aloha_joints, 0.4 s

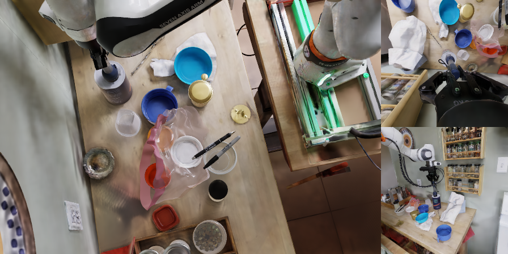R joints -11 10 8 -104 -1 115 -7, 611 -32 268, 0 0 -100, -8 100 0, 27. Camera 485 419 1195, -5 -24 -97, -98 21 0
[-0.185, 0.177, 0.141, -1.820, -0.020, 2.006, -0.125, 0.31]

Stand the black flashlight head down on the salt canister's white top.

[-0.183, 0.178, 0.141, -1.811, -0.026, 1.999, -0.121, 0.87]
